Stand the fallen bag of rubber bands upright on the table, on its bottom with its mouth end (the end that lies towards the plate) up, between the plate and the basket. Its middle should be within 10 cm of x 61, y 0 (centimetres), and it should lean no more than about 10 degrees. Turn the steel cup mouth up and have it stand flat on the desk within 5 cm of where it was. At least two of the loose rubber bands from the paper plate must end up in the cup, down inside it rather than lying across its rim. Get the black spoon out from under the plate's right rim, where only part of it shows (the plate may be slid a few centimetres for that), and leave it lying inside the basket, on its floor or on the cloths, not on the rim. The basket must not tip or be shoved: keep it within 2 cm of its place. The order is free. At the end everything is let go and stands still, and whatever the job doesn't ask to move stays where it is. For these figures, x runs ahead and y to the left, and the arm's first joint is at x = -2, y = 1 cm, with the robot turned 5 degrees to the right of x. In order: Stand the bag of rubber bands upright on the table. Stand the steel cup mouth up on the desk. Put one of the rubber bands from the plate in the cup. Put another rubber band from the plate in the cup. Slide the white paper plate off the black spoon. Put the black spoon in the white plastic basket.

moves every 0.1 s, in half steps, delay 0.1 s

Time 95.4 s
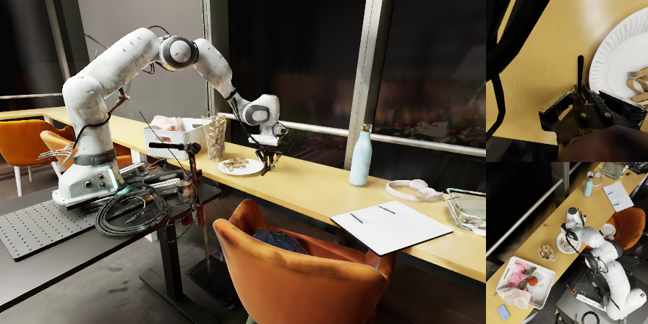C520 R530615542500600500411500546019e438486502

R502504504
R502504502
R502504502
R502504502
R502504502
R502504502
R502504502
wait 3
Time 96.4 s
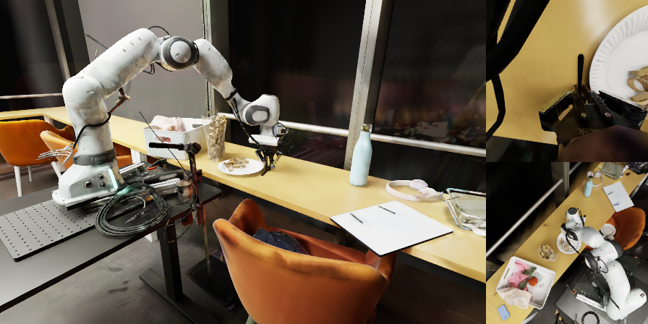C520 R531615542500600500411500546019e438486502

hold
hold
hold
R498502498
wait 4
R498500498
hold
hold
hold
R498500498500502500482
R498500498500502500482
R498500498500500500484
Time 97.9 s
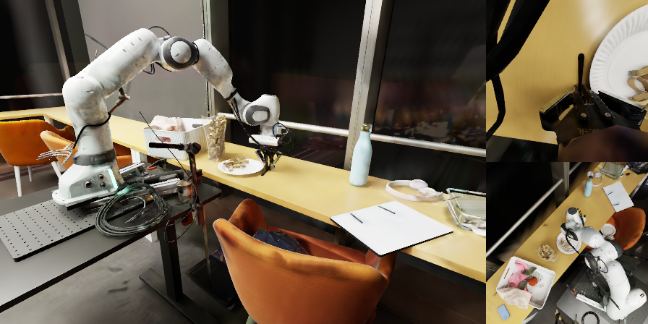C520 R531615542500600500411500546013e438486502

R496494498498502500491
R496494498500500500491
R496494498498500500491
R496494498
R496494498
R496494498
R496494498
R496494498
R496494498
R496494498
R496494498
R496494498
R496494498
R496494498
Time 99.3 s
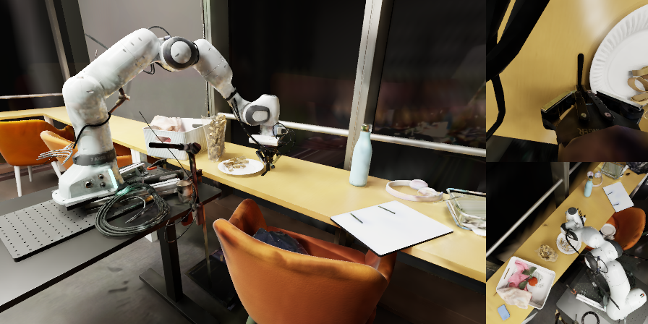C520 R531615542500600500411500546009e438486502

R496494498
R498494496
R498494496
R498494496
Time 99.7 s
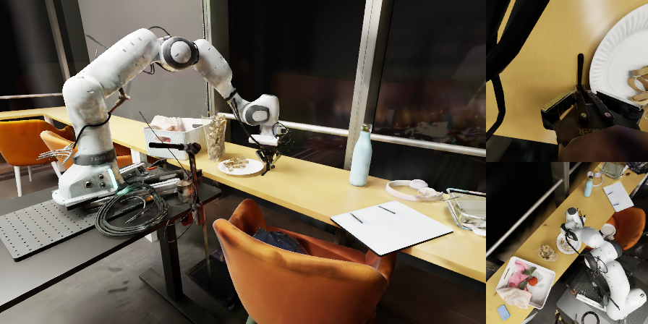C520 R531615543500600500411500546009e438486503

R498494496
R498494496
R498494498
R500496500
R500490500
R502484502
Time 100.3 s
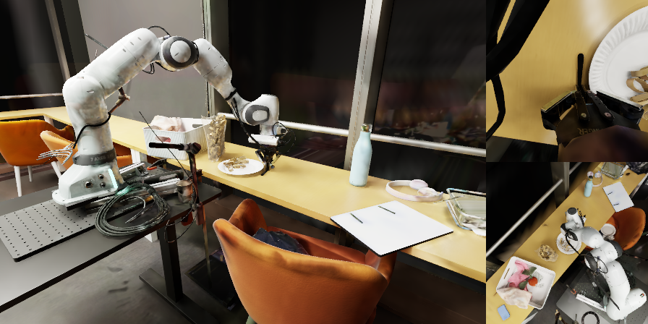C520 R530615542500600499411500546009e438486503

R500470502
R500460502
R498436500502498500491
R494418500502494500491
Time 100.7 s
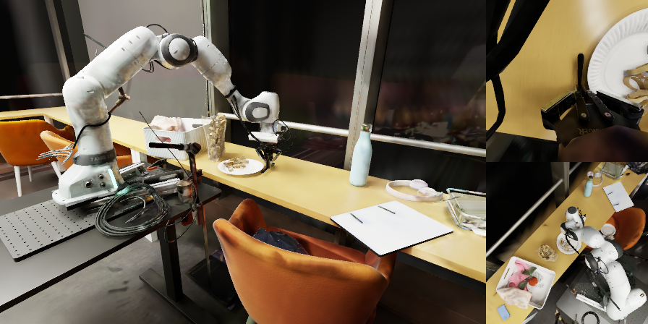C520 R531611542500600499411500546009e437483502

R476404499502484500491
R458396497500472500491
R418394494502454502491
R382394493502442502491
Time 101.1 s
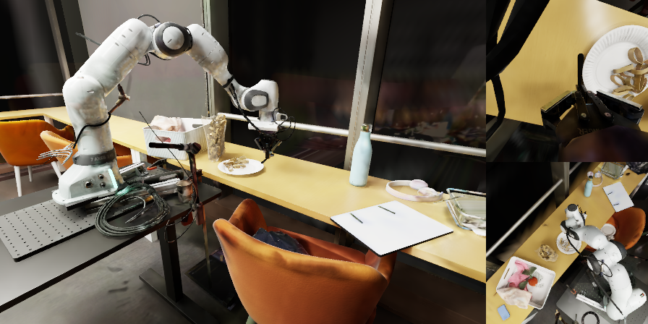C520 R529598542501600499408501540009e432474500

R354394491502430502491
R340392488502422500491
R336390486504414500491
R338390484506410498491
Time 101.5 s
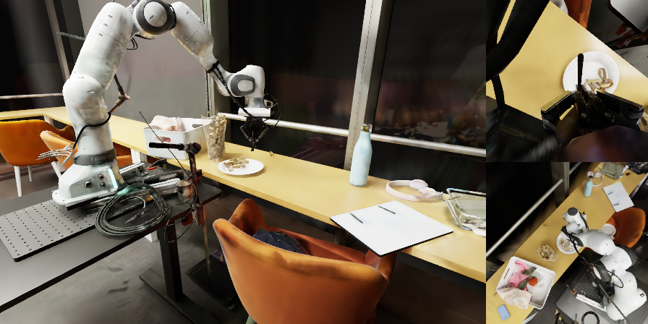C520 R509583541498600498400498508009e419457495

R342390484506408496491
R346390481506408496491
R348392487506408496491
R348392493506408496491
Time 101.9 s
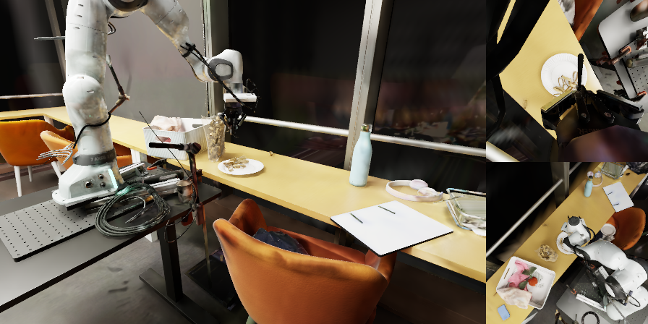C520 R485568540498600498407497464009e400442486

R348400515506410498491
R347406537508414498491
R350424569506418500491
R356438593504422502491
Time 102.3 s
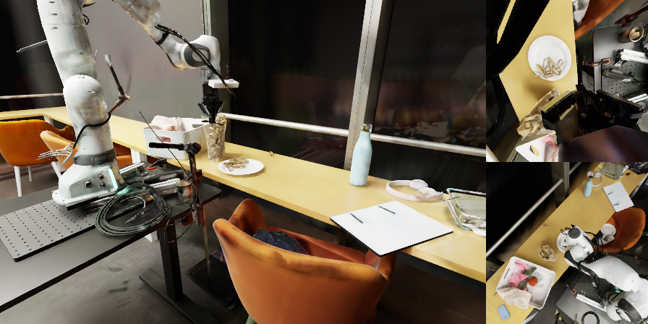C520 R462555542499600497431497428009e380435478

R369458617502436504491
R381472635500446506491
R393486650498464506491
R404492662496478508491
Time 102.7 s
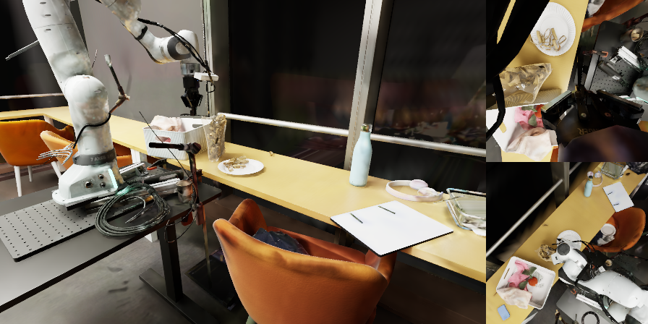C520 R440549555500600493456494410009e370435475

R410496674496490510491
R414502682494496510491
R416506686492500510491
R414508688492500510491
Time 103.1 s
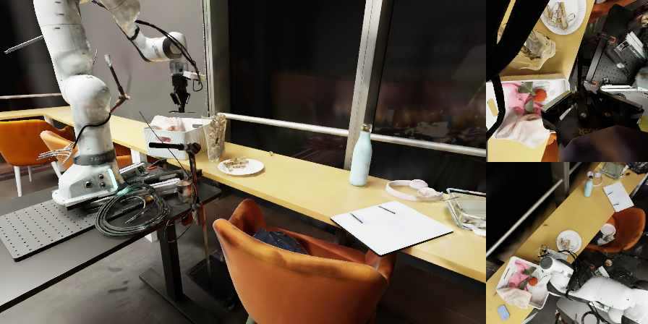C520 R422548575499599489462490408009e374436483

R418510684494502510491
R422514676494502512491
R435530655496502512491
R447546637496502510491
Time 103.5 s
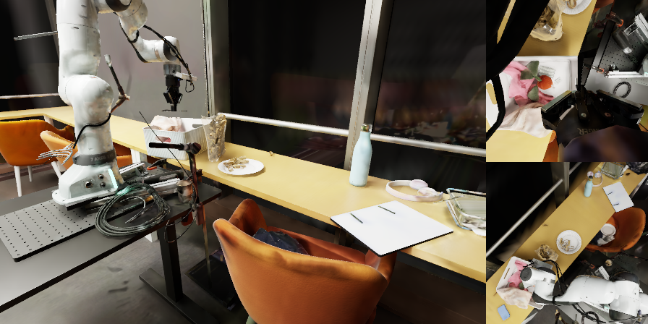C520 R408550595497599484463484409009e383440496

R464576609498502510491
R474598589498502508491
R486614568502502508491
R495622558506502508491
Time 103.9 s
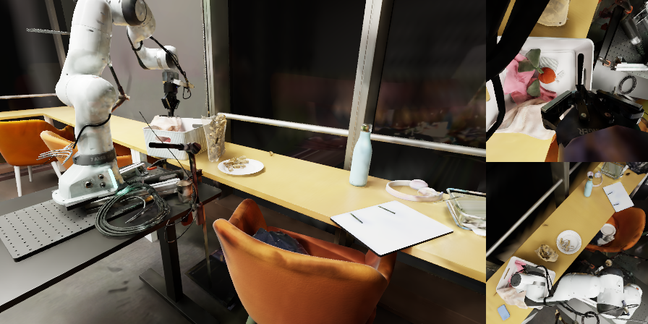C520 R401561604496598480463479409009e389447508

R499626552508502506491
R503626546508502504491
R501628542508500504491
R497628538510500504491
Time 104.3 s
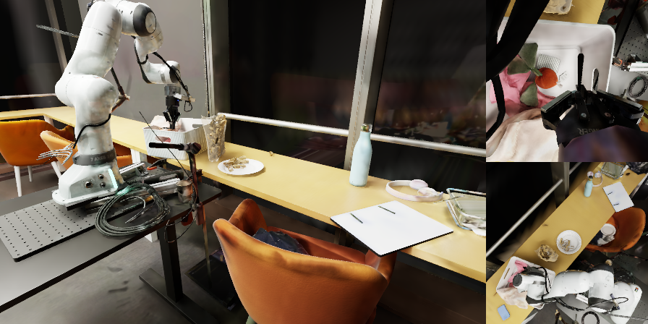C520 R401579606494597478463478410009e394454516

R497624536510502504491
R497618534510502504491
R497602530508502502491
R495588528508502502491
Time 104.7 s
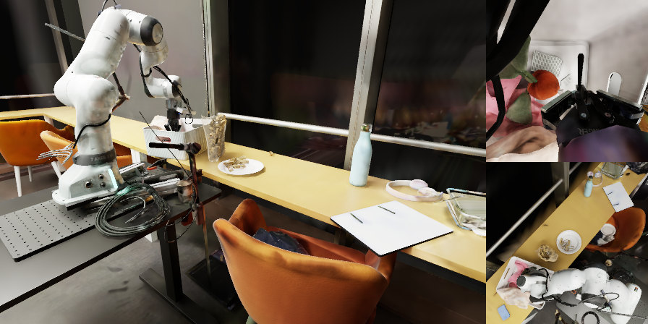C520 R401596605494597478463478410009e398461522

R495570528510502502491
R495556528510502502491
R497542528510502502491
R499532528510502502491
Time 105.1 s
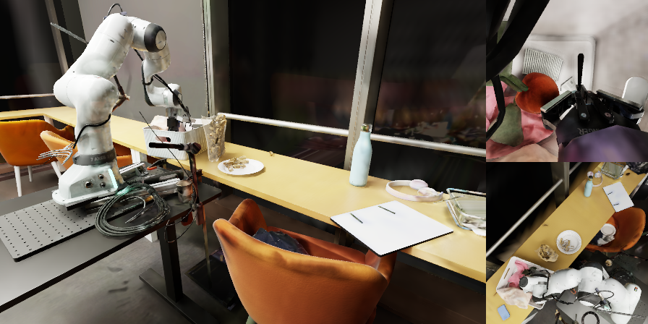C520 R400606604494597478464477410009e399466526

R499524530510502502491
R499520530510502502491
R499518530510502502491
R499516530508502502491
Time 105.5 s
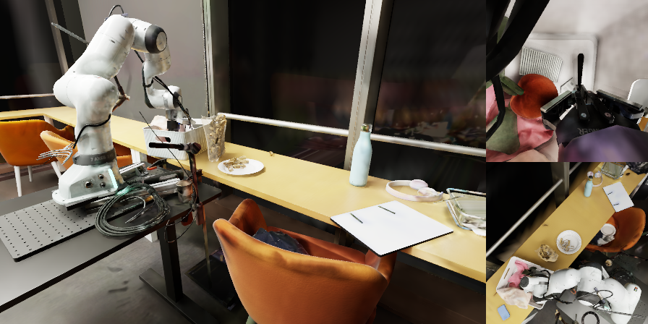C520 R400608604494597479464478410009e400467527

R501516532508502502491
R501514532508502502491
R501514532508502502491
R501512534510502502491
R501512534510502502491
R501512530508502502491
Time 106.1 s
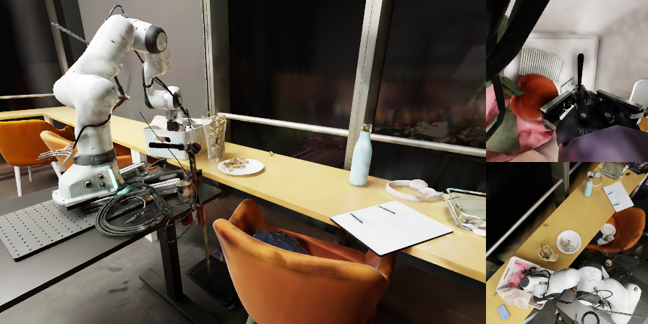C520 R400609605493598480463479409009e400467527

R500508522
R500506516
R500502510
R500500504
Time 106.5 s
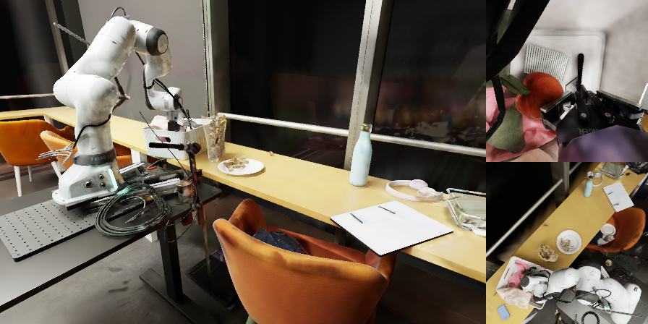C520 R400610607493598483463481409009e400469528

hold
hold
hold
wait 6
R498498498498500500514
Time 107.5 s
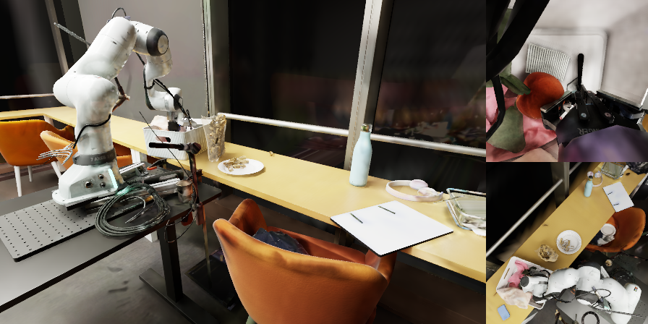C520 R400610608493598483463481409009e400469528

R498498498498500500513
R498498498500500500513
R500498498500500500505
hold
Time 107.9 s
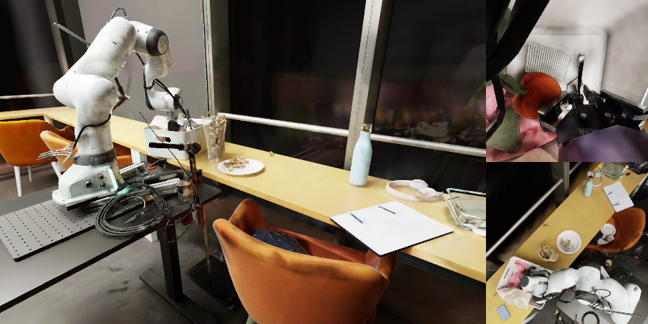C520 R400610608493598483463481409022e400469528

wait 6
R500490498
R500484498
R500466498
R500452498
R500422496
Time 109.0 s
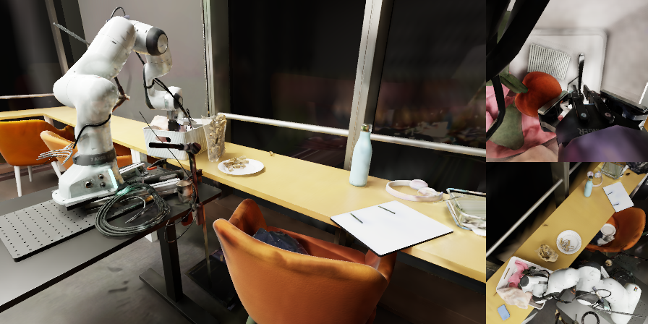C520 R400609609493598484462482409022e400468527

R498400492
R496374490
R498358488496496502500
R504342480496494502509
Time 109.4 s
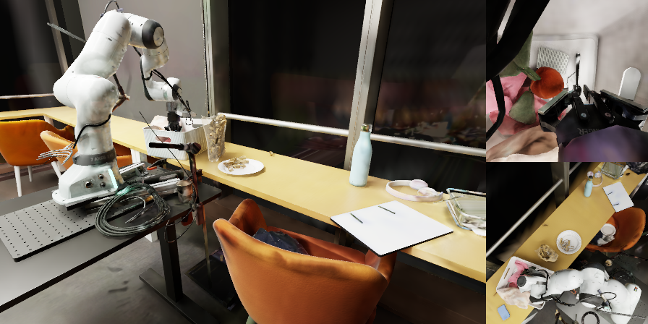C520 R400595611493599484461483410022e397462523

R509332476496494502509
R515334468496494502524
R519340464498494502516
R517372468498494502522
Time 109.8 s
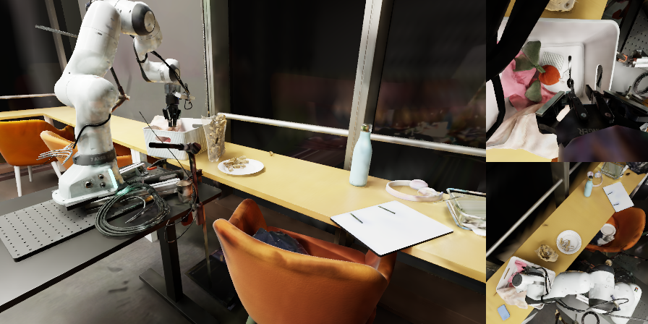C520 R401571609494598483461482410038e392452514

R515400472498494504513
R509436476498494504511
R508460482496494504506
R506478486496494504500
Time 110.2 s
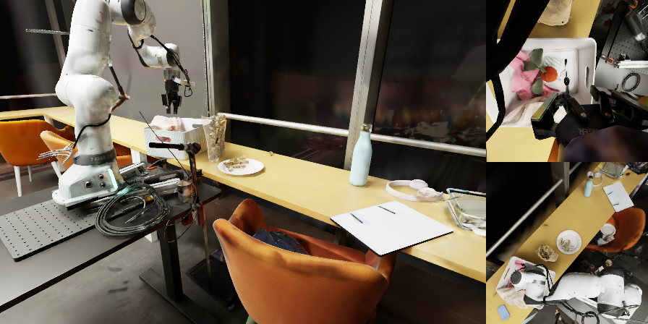C520 R403555606494599484461483410058e388446507

R504484488496496504500
R504488492498496504500
R504488494498496504500
R504490494498494504500
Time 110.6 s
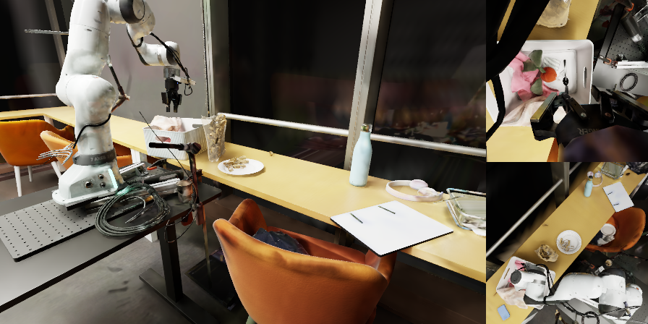C520 R403554605494598484460483410059e388445506

R504492494498494504500
R502492494498494504500
R502492494498494504500
R504492496
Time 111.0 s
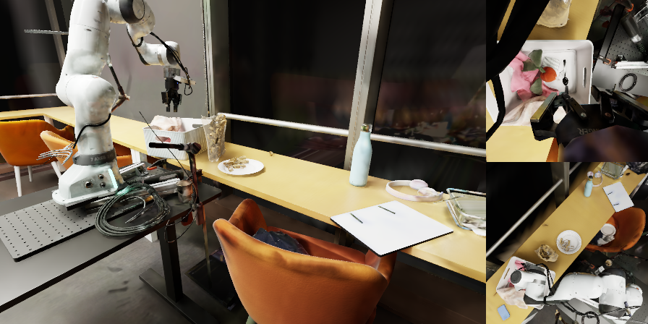C520 R403553605493598483462482409059e388445505

R504494498
hold
hold
hold
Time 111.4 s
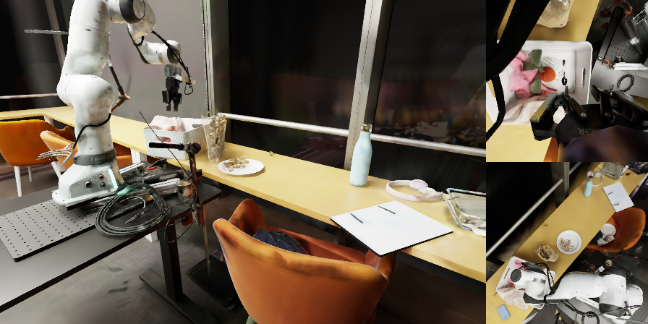C520 R404552604493598483463481409059e388445505

hold
hold
hold
hold
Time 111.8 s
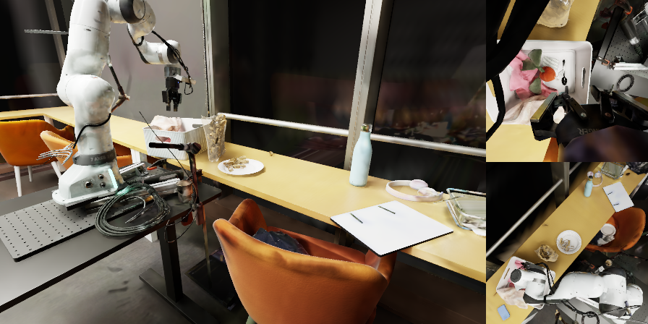C520 R404552605493598483464481409059e388445505

hold
hold
hold
hold
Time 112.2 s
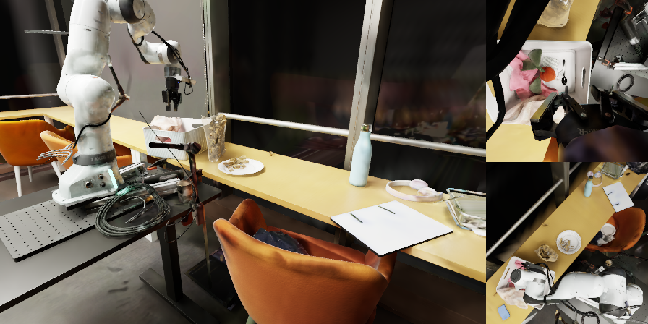C520 R404552605493598483464481409059e388445505

hold
hold
hold
hold
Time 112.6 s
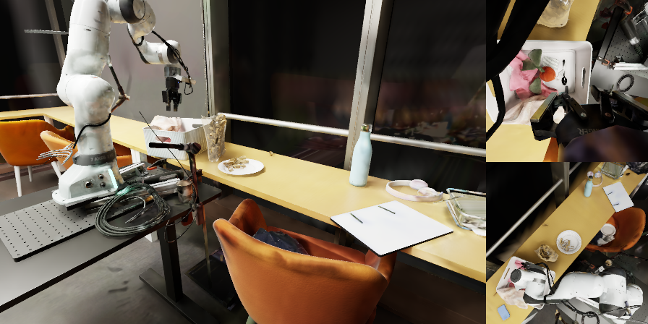C520 R404552605493598483464481409059e388445505

done
